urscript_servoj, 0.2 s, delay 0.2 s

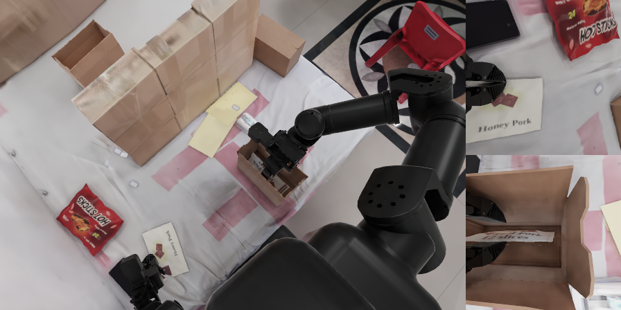R joints -39 -73 77 -114 -122 37 -38, 246 -259 108, 0 21 -98, 1 -98 -21, 27. L joints 24 3 2 -115 -25 50 -33, 318 230 32, 50 -18 -85, -34 -94 0, 0. Camera 170 -21 1101, 20 -19 -96, -68 -73 0
servoj([-0.6820, -1.2810, 1.3470, -1.9875, -2.1265, 0.6513, -0.6710]) # right
rq_move(181) # right
servoj([0.4153, 0.0443, 0.0303, -2.0128, -0.4426, 0.8697, -0.5748]) # left
rq_move(255) # left

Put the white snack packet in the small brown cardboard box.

servoj([-0.7088, -1.3435, 1.3291, -2.0556, -2.1867, 0.6703, -0.7043]) # right
rq_move(179) # right
